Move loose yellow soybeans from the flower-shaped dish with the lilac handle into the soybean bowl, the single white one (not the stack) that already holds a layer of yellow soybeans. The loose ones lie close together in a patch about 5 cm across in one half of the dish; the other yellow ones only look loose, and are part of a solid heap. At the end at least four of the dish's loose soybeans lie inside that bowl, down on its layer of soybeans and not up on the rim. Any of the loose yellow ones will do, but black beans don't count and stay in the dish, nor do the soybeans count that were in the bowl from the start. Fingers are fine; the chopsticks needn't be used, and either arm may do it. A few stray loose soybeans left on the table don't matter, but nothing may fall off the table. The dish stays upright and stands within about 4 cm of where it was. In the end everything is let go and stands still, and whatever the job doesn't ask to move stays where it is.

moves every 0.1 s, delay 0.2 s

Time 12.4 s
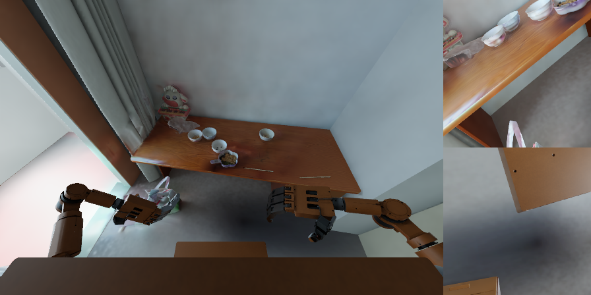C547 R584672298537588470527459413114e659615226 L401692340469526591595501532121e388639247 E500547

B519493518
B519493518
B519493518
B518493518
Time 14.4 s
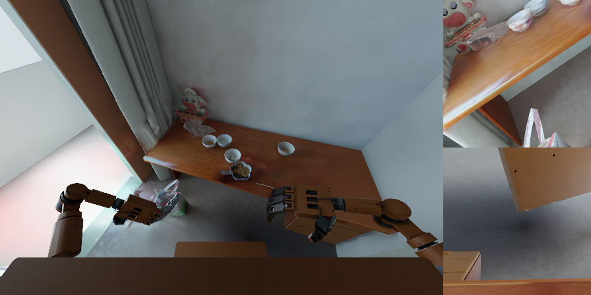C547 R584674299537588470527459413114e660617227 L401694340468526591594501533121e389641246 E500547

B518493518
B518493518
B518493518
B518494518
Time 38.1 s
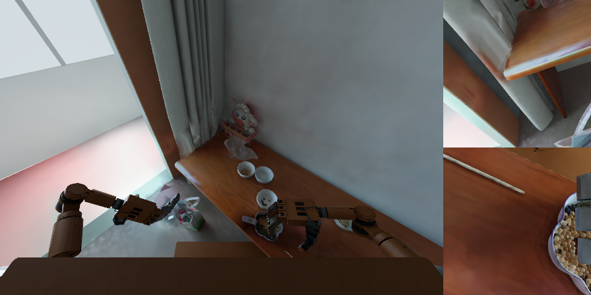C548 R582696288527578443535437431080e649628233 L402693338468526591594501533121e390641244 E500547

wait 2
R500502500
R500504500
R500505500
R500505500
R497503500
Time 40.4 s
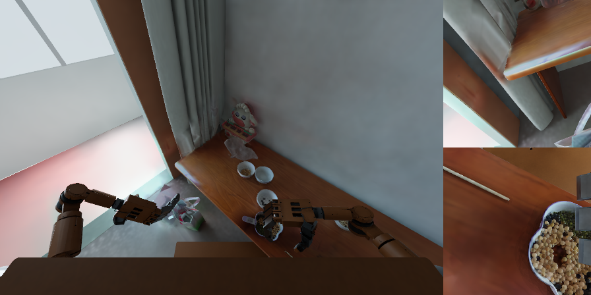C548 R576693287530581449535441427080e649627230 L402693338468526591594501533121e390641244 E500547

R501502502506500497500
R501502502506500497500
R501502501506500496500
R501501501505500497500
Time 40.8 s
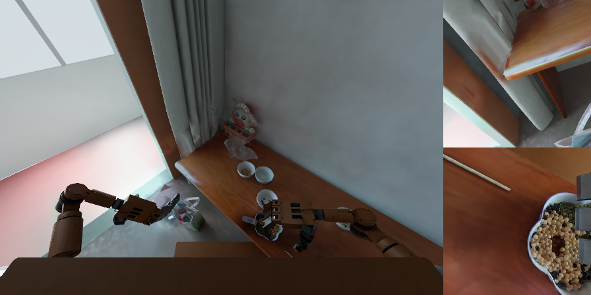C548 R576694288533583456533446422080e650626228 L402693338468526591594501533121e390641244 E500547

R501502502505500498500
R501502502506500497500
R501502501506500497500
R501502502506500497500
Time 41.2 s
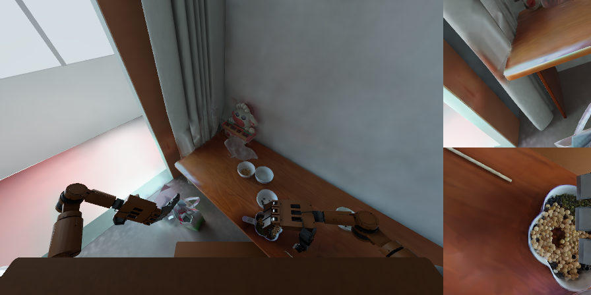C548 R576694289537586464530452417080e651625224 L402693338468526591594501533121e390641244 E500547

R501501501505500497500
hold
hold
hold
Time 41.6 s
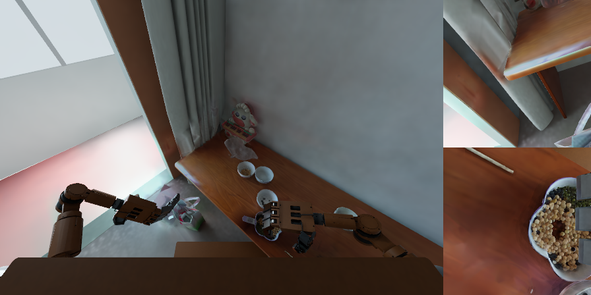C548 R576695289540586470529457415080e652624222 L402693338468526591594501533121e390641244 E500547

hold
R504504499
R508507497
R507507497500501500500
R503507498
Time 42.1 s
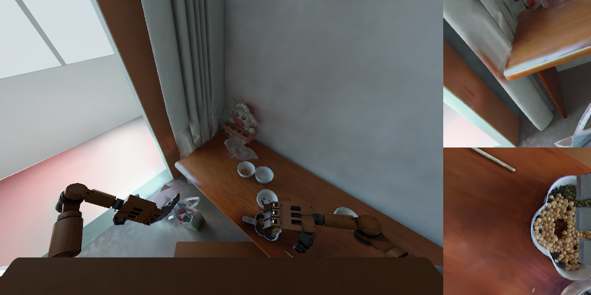C548 R578697289541586471528457414080e652624221 L402693338468526591594501533121e390641244 E500547

R502509499
R502509499
R500505499
R500504500
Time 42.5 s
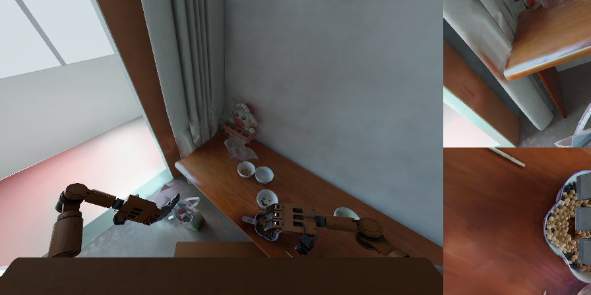C548 R580700289541586470527457414080e652624220 L402693338468526591594501533121e390641244 E500547

R500506500
R500506499
R500505499
R499505500
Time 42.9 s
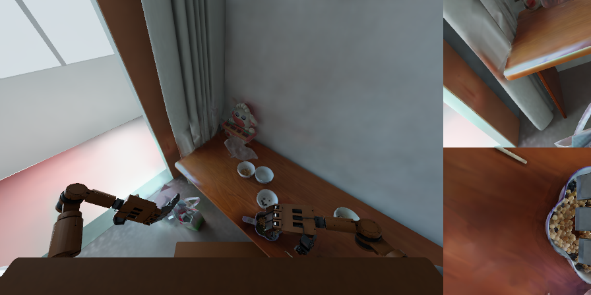C548 R581702289541586470527457414080e651625220 L402693338468526591594501533121e390641244 E500547

R499503500
R500501501
R501500503
R501502502
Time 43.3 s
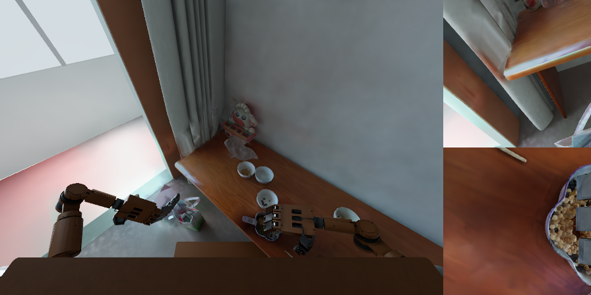C548 R580703289540587470527457414080e650626220 L402693338468526591594501533121e390641244 E500547

R500503500
R499503499501500500500
R500503499502500499500
R500502499
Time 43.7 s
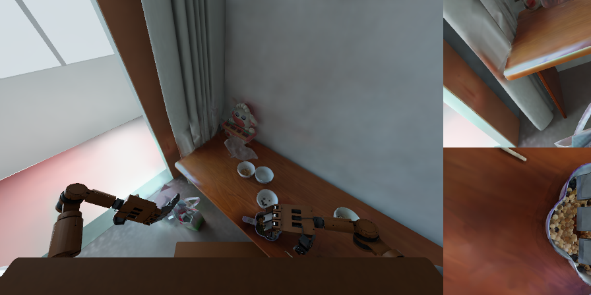C548 R580704289540587471528458414080e650626221 L402693338468526591594501533121e390641244 E500547

R500503499501500500500
R500503500502500500500
R500503499
R501503499501500499500
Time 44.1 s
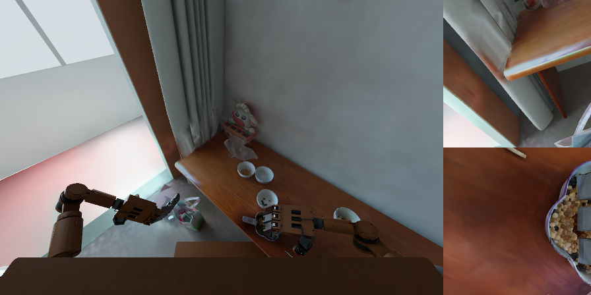C548 R580705289540587473528460413080e649626220 L402693338468526591594501533121e390641244 E500547

R500503499
R500503499
R500503500
R500504500
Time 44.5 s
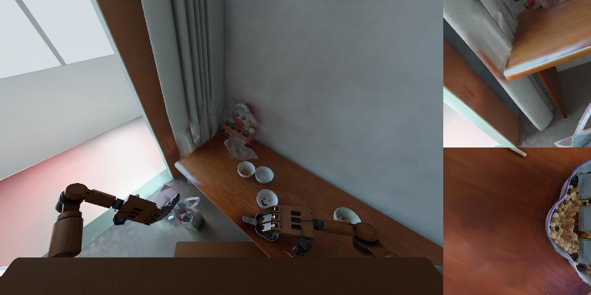C548 R580706289541587474527461412080e649626219 L402693338468526591594501533121e390641244 E500547

R501503500
hold
hold
hold
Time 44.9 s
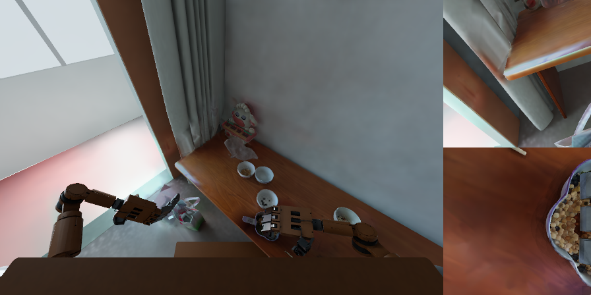C548 R580706289541588474527461412080e649626219 L402693338468526591594501533121e390641244 E500547

hold
R500496499
R500491499
R501489500
R501490500
R499492499
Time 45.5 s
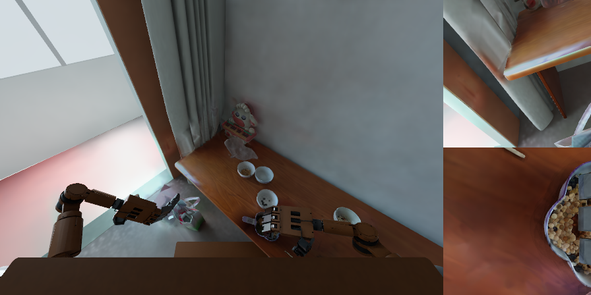C548 R580705289541587474528461412080e649626219 L402693338468526591594501533121e390641244 E500547

R498493498
R499496498
R499499498
R499500498
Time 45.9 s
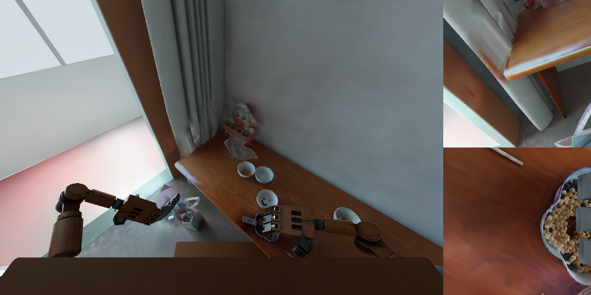C548 R579701288541587474528461412080e651625218 L402693338468526591594501533121e390641244 E500547

hold
hold
hold
hold
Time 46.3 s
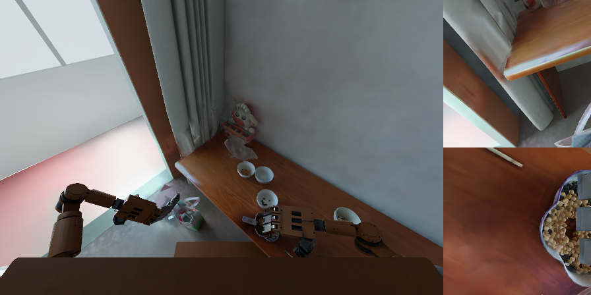C548 R579701287541587474528461412080e651625218 L402693338468526591594501533121e390641244 E500547

R499501499
R498503498
R499504499
R500505500
R500503500
R499503499
R499504499
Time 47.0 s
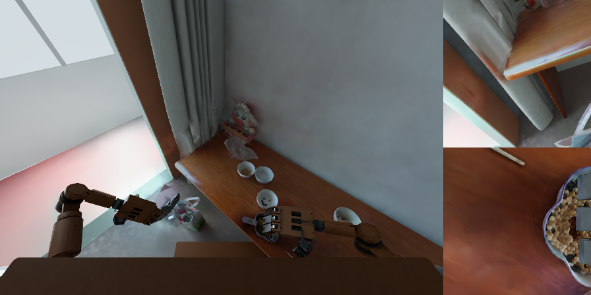C548 R579703288541587473527460412080e650625218 L402693338468526591594501533121e390641244 E500547

R500502500
R500502501
R500503501
R500502501
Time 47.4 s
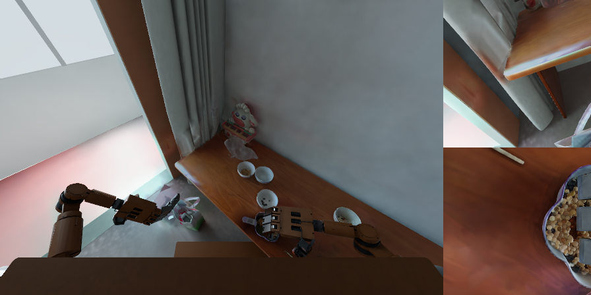C548 R579704288541587473527460412080e650625218 L402693338468526591594501533121e390641244 E500547

R500502500
R501503500
R501503500
R500503500
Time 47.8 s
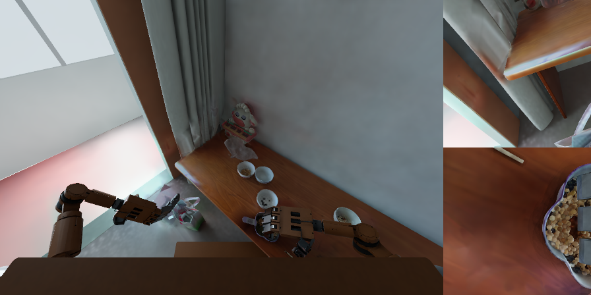C548 R579705288541587473527460412080e649626218 L402693338468526591594501533121e390641244 E500547

R500504500
R500503500
R500502500
R501503500
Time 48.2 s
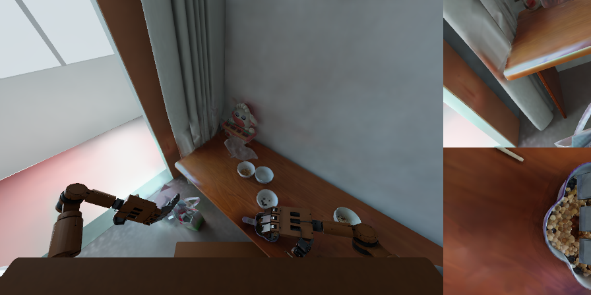C548 R579706288541587473527460412080e649626218 L402693338468526591594501533121e390641244 E500547

R500504500
R500503500
hold
hold
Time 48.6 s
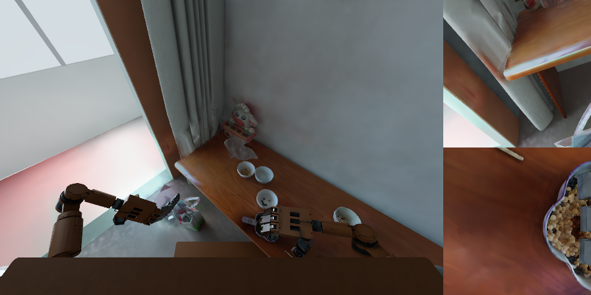C548 R579706288540587473527461412080e648626218 L402693338468526591594501533121e390641244 E500547

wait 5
R501496500
R501490500
R500487499
R500487500
R500493498
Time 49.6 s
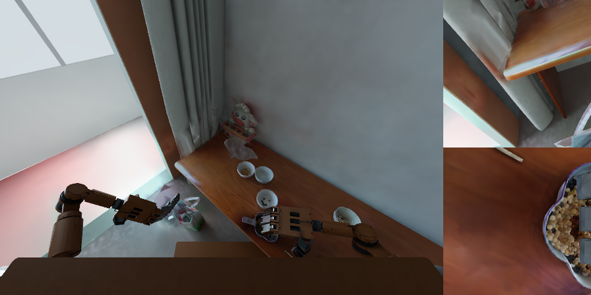C548 R578704288541587474527461412080e649626218 L402693338468526591594501533121e390641244 E500547

R500497497
R500501497
R500504499
R500505500
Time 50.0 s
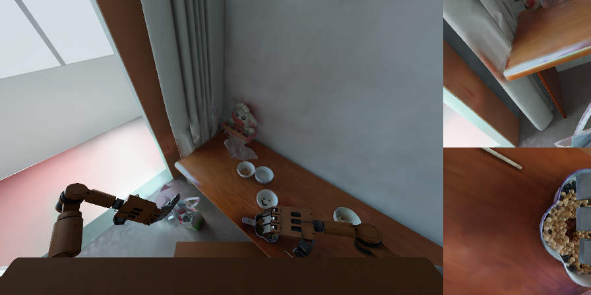C548 R578702287541587474528461412080e650625217 L402693338468526591594501533121e390641244 E500547

R500502500
R499502500
R499503500
R500503500
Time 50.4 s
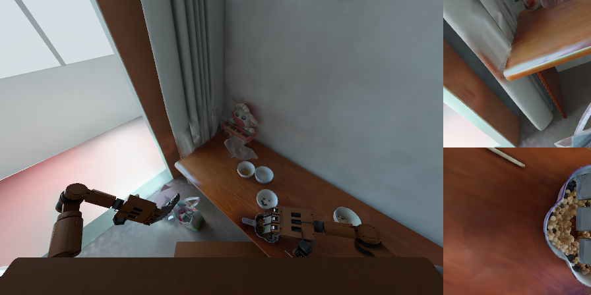C548 R579703287541587473527460412080e650625217 L402693338468526591594501533121e390641244 E500547

R500503500
hold
R500502500
R500503500
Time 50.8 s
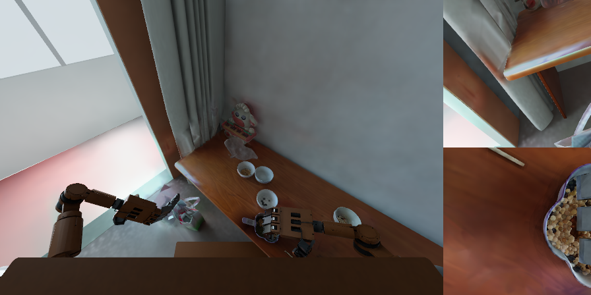C548 R579704287541587473527460412080e649625217 L402693338468526591594501533121e390641244 E500547

R500503500
R500503500
R500503500
R500502500
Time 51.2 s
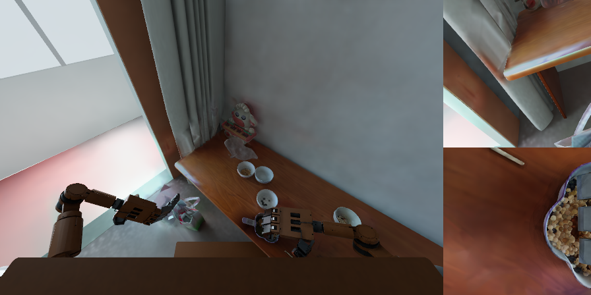C548 R579705287541587473527460412080e649626217 L402693338468526591594501533121e390641244 E500547

R501502500
R501503500
R500503500
R500503500
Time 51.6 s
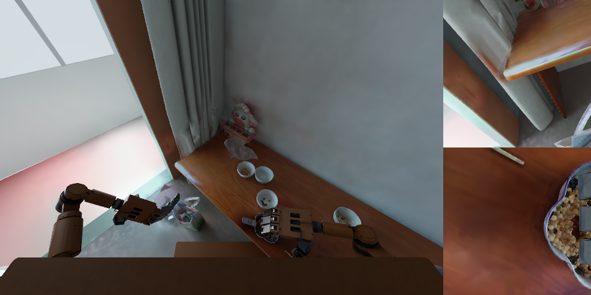C548 R579706287541587473527460412080e649626218 L402693338468526591594501533121e390641244 E500547

hold
hold
hold
hold
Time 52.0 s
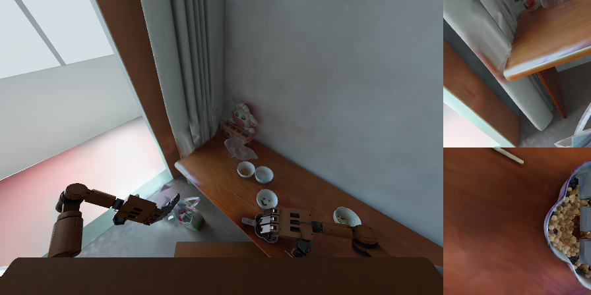C548 R578706287540587473527460412080e648626218 L402693338468526591594501533121e390641244 E500547

R501496500
R501491501499500500500
R501489502497500501500
R501490502496500501500
R502494503
R502498504
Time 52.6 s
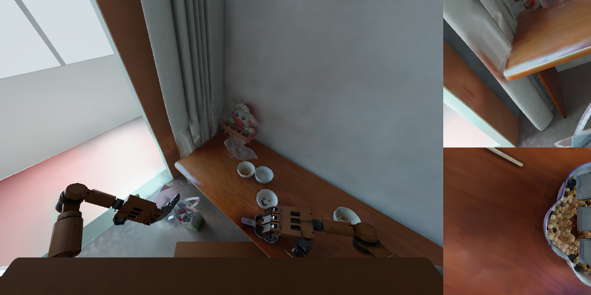C548 R579703288540587470527458414080e649626219 L402693338468526591594501533121e390641244 E500547

R502500503
R502500503
R502500503
R502500504
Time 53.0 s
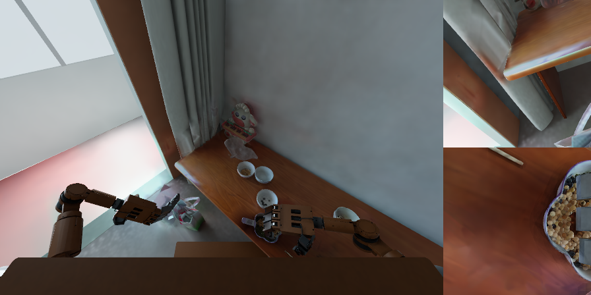C548 R579702289540587470527457414080e650626221 L402693338468526591594501533121e390641244 E500547

R501500502
hold
R500496500
R500492500
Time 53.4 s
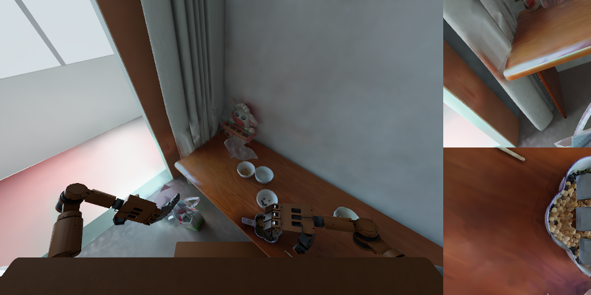C548 R580703290540586470527457414080e650626221 L402693338468526591594501533121e390641244 E500547

R498493498502500500500
R495495495504500499500
R496497495503500499500
R497499497
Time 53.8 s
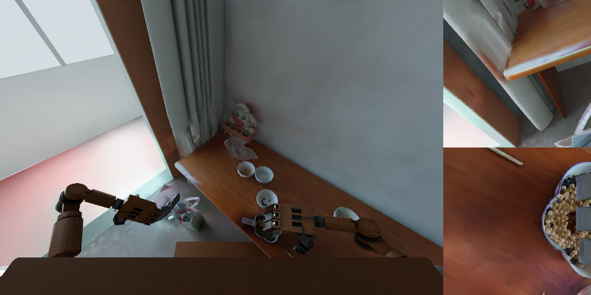C548 R578700288540587472528459413080e651625220 L402693338468526591594501533121e390641244 E500547

R498499499
R498499499502500500500
hold
hold
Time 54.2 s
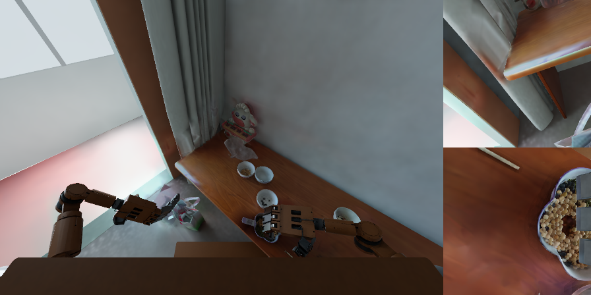C548 R578700288541587474528460412080e651624218 L402693338468526591594501533121e390641244 E500547

hold
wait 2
R499496499494500502500
R499492499488500505500
R499491501487500506500
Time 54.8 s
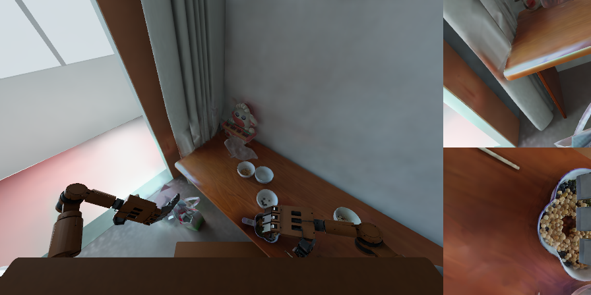C548 R578700287541587473528460413080e651624218 L402693338468526591594501533121e390641244 E500547

R499491500488500506500
R499491500488500506500
R498491500487500506500
R498492500487500506500
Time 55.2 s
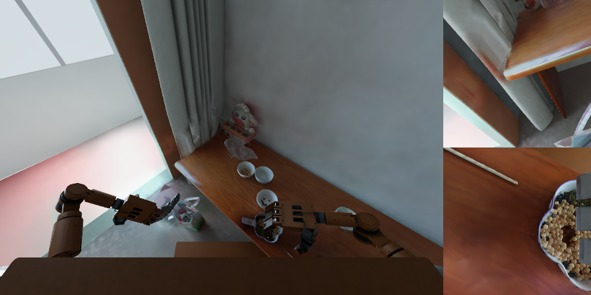C548 R578696287533583456530446421080e651626226 L402693338468526591594501533121e390641244 E500547

R498494500487501506500
R499499500493501504500
R500501501
R500502500
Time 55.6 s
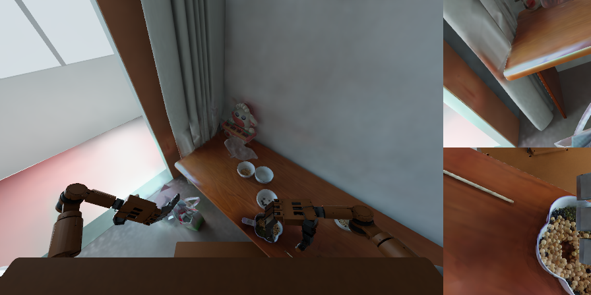C548 R577693287526576441534435432080e649628233 L402693338468526591594501533121e390641244 E500547

R500503500
R499503500
R499502500
R500502500
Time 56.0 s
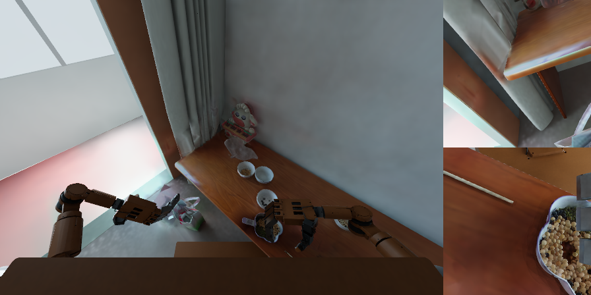C548 R577694287525576440535435432080e648629233 L402693338468526591594501533121e390641244 E500547

R500503500
R500503499
R500502500
hold
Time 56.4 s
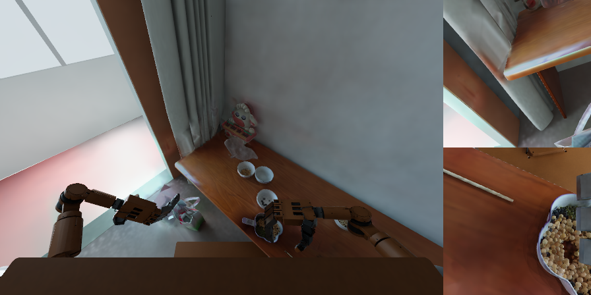C548 R577696287525576440535435432080e647629233 L402693338468526591594501533121e390641244 E500547

hold
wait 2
R499502500
R500504500
R500505499
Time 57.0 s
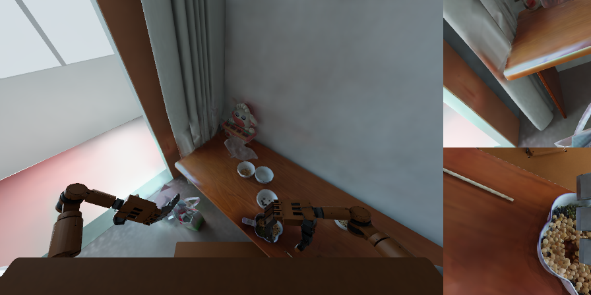C548 R577696287525576440535435432080e647629234 L402693338468526591594501533121e390641244 E500547

R500505500
R502503502
R504500503
R505500504
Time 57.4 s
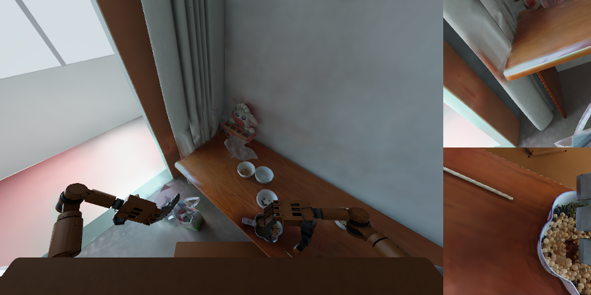C548 R577698287525576440535435433080e646629234 L402693338468526591594501533121e390641244 E500547

R506500504
R503500503
hold
R500495500
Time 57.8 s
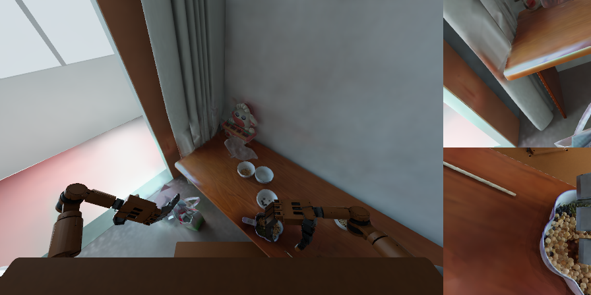C548 R579698288525576440536435433080e647629235 L402693338468526591594501533121e390641244 E500547

R500490500
R498486501
R496485501
R497493501506499497500
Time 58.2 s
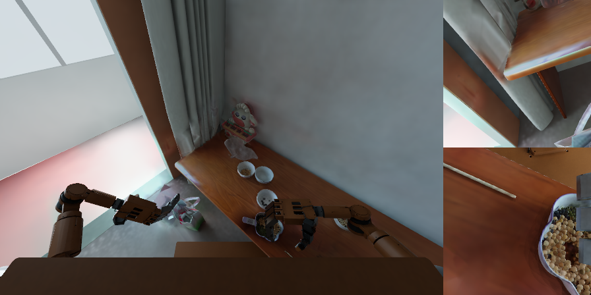C548 R578694288526576440536435433080e648629234 L402693338468526591594501533121e390641244 E500547

R499502500512499494500
R499506498513500493500
R499506499512500494500
R499505499512500494500
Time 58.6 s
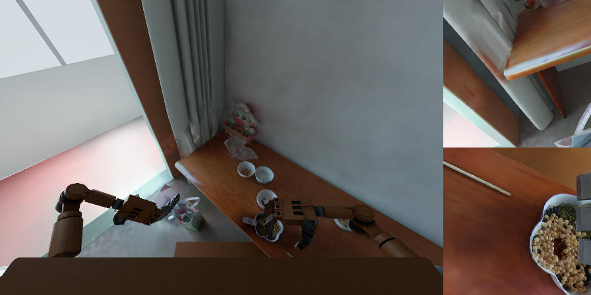C548 R577693288531582451533443425080e650627230 L402693338468526591594501533121e390641244 E500547

R499505498512500494500
R500503498508500496500
R500503499507500497500
R500503500508500496500
